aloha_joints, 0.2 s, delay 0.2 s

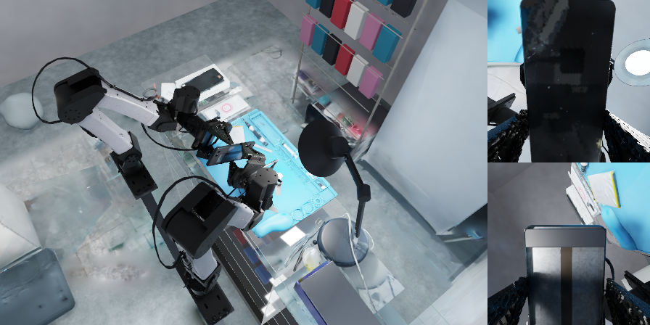R joints 16 90 25 50 -60 110, 279 0 140, 24 96 -14, -55 1 -84, 78. L joints -12 72 21 32 63 -103, 243 22 163, 23 -96 -15, 52 -1 85, 74. Camera -39 -493 1038, 30 44 -85, 83 -56 0
[-0.212, 1.259, 0.369, 0.558, 1.094, -1.798, 0.79, 0.276, 1.565, 0.436, 0.877, -1.052, 1.919, 0.83]

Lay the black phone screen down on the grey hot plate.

[-0.212, 1.259, 0.369, 0.557, 1.095, -1.799, 0.65, 0.276, 1.564, 0.436, 0.876, -1.050, 1.917, 0.61]
